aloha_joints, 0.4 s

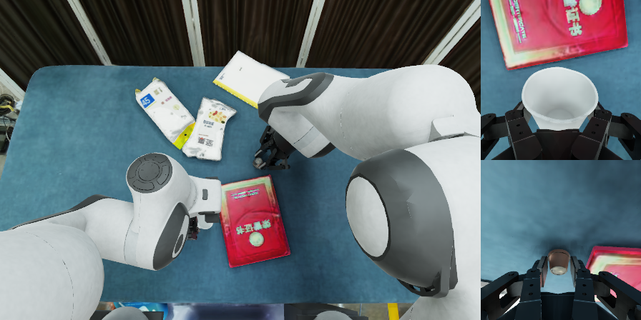R joints 6 26 6 -131 49 142 -4, 462 -79 29, -15 48 -86, -95 -30 0, 30. L joints -20 -11 -12 -171 -21 161 31, 286 92 94, 0 -9 -100, -100 -5 0, 66. Camera 135 -15 873, 36 0 -93, 2 -100 1
[-0.341, -0.191, -0.203, -2.977, -0.362, 2.818, 0.541, 0.77, 0.103, 0.447, 0.101, -2.295, 0.851, 2.485, -0.079, 0.35]

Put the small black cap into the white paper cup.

[-0.341, -0.191, -0.203, -2.977, -0.362, 2.818, 0.541, 0.78, 0.105, 0.429, 0.098, -2.300, 0.843, 2.476, -0.067, 0.14]
